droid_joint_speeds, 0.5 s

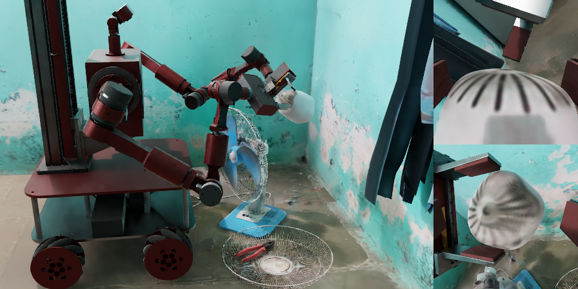R joints 151 -75 -99 -112 39 88 40, 575 -193 640, 85 47 -23, 31 -80 -52, 92. L joints -147 -117 113 -64 -61 66 90, 599 -159 634, 4 -98 -22, -69 13 -71, 86. Camera 133 -1769 1051, 13 93 -34, 99 -14 0

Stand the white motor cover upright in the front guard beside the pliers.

[-0.04, -0.08, 0.03, 0.08, -0.07, -0.05, -0.11, 0.00, 0.00, 0.00, 0.00, 0.00, 0.00, 0.00, 0.00, 0.50]
